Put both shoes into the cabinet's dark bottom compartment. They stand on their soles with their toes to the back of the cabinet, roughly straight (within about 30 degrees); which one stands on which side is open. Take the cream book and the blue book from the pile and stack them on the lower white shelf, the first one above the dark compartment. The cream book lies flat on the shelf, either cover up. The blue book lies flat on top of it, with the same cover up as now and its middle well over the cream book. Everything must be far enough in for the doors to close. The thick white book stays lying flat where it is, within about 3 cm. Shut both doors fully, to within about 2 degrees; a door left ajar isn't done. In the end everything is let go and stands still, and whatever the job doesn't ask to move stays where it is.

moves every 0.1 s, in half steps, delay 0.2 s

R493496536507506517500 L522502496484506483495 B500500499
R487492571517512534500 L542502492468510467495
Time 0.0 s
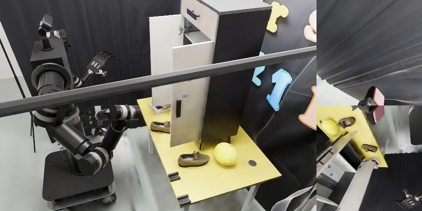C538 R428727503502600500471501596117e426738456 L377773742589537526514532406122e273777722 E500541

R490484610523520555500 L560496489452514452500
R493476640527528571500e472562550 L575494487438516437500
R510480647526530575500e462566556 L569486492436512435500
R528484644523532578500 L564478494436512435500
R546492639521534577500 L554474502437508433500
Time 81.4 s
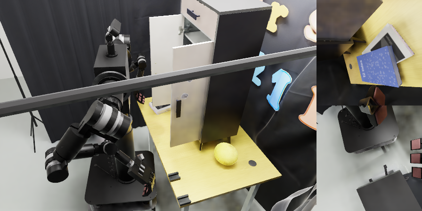C538 R464822485528565571513571431094e366742455 L477816725531546583493414550117e399771717 E500541

L526504530532556506500
L528502528532556506500
L526502524534556507500
L527502520534556505500
L529500516532556504500
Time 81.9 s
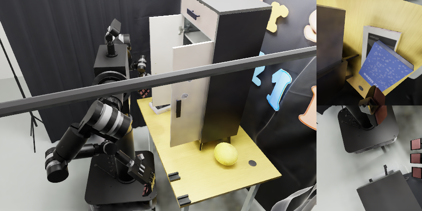C538 R464822485528565571512571431094e366742455 L485817733572527564520404518117e400764736 E500541

L529500516532554504500
L529500512534556503500e487470535
L529502508534556503500e484470531
L529506508532554504500
L536508507532556506500
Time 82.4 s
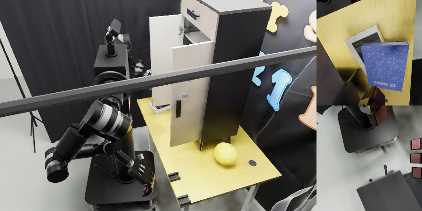C538 R464822485528565571512571431094e366742455 L493817737596515522521406474117e398755749 E500541

L540510505530556506500
L542512505530556506500
L546514507529556508500
L548516506529556510500
L552518504529556510500e518480521
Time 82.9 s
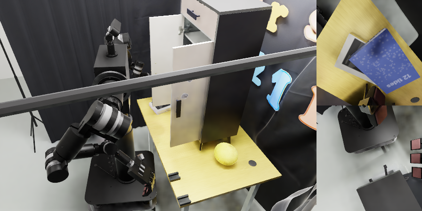C538 R464822485528565571513571431094e366742455 L504820737593522472501420440117e400746760 E500541

L556520504527556512500e525484518
L556522502527556514500
L560522503527556512500
L552518502519542509500
L542512501514530507500
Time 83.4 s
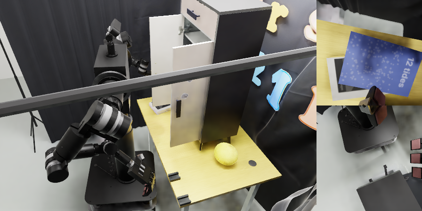C538 R464822485528565571513571431094e366742455 L518827737561546436471437428117e407741766 E500541

L524506500508516505500
L508498503
hold
hold
hold
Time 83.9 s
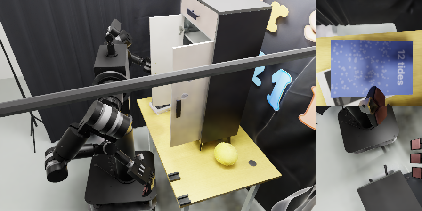C538 R464822485528565571512571431094e365742456 L526829737545555430460442429117e416740768 E500541

hold
L496530502
L494558504498500498500
L494560502
L496552502
L484526499500496500500
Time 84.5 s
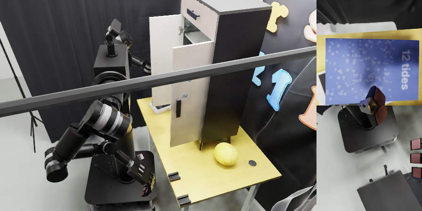C538 R464822485528565571512571431094e365742456 L526837737546554429460442429117e415743765 E500541

L470506496500492500500
L468502498500486500500
L470500500500480500500
L470500496500478502500
L470500496500478502500
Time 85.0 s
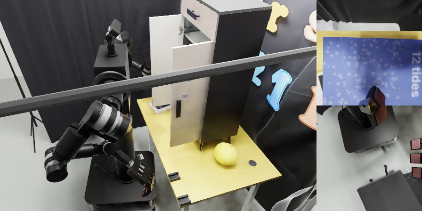C538 R464822485528565571512571430094e365742456 L520842738552554434466442426117e412747762 E500541

L474500496500482500500
L480500495500486500500
L490500495500494500500
hold
hold
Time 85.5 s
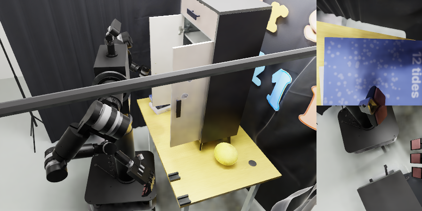C538 R464822485528565571512571430094e365742456 L514842737562555444479442421117e409750759 E500541

hold
L506480502
L510460505
L516444523488484503500
L522436538478470507500
L519460545471458508500
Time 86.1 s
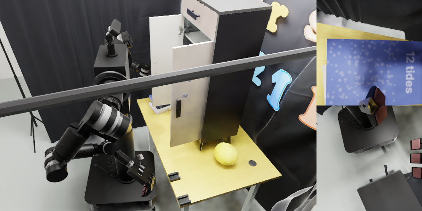C538 R464822485528565571512571430094e365742456 L515836738563554444482440422117e409748760 E500541

L513488549465450510500
L509494549463450512500
L509494551463450514500
L508492553463450514500
L508490555461450513500
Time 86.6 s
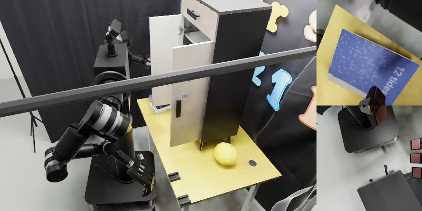C538 R464822485528565571512571430094e365742456 L518829750579546460520419445117e415744764 E500541

L504486554457452513500
L502480554455456511500
L501480550457454511500
L499480544459452511500
L499480540459452511500
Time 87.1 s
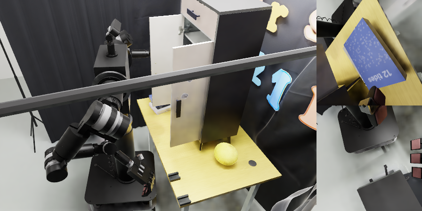C538 R464822485528565571512571430094e365742456 L518826765587546480546411497117e421742766 E500541

L499482538459450511500
L502486530467462508500
L501488522476472506500
L501494512488484503500
L502498504
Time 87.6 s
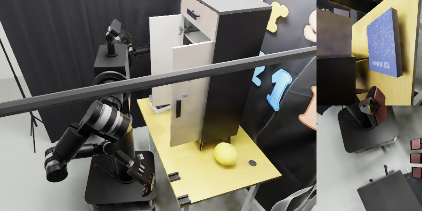C538 R464822485528565571512571430094e365742456 L518822774586552500546425547117e429742765 E500541

hold
hold
hold
L502516496500500500460
L505532490500500500460
L505550484
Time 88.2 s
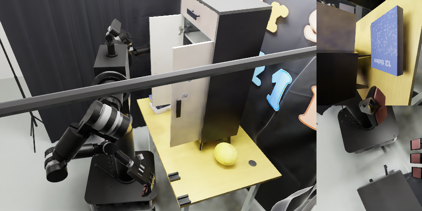C538 R464822485528565571512571430094e365742456 L518822775585552502544427552096e430742765 E500541

L505564482
L507566480
L507564478502500502500
L512550471
L515538463
